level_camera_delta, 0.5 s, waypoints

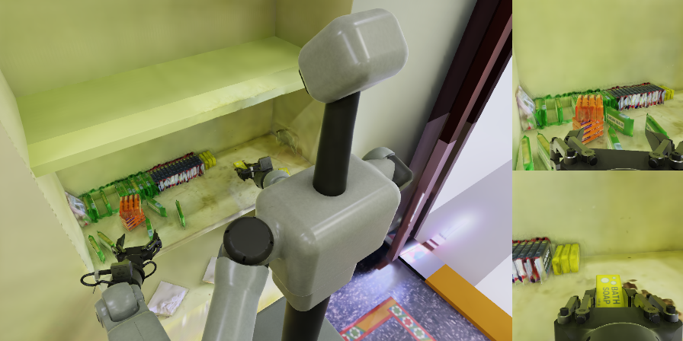R -57 874 1008, -45 44 78, 87 0 49, 37. L -344 801 621, -18 27 95, 98 0 19, 89. Camera 926, 0 66 75, 100 0 0

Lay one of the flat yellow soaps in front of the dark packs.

R442505376501431500463 L500500500500500500501
